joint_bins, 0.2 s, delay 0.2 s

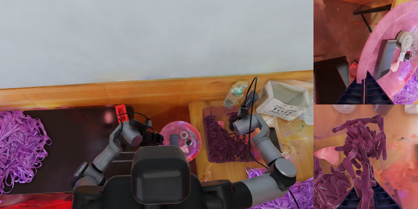R joints -26 -74 32 -87 -59 62 -59, 382 -502 70, 28 -19 -94, -22 -97 13, 18. L joints -32 20 -33 -101 51 80 37, 313 -56 81, 5 -56 -83, 7 -82 56, 4. Camera -15 -10 1331, 42 -2 -91, -5 -100 0

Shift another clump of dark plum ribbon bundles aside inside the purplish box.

128 134 131 137 131 121 121 0 128 128 128 128 128 128 128 0
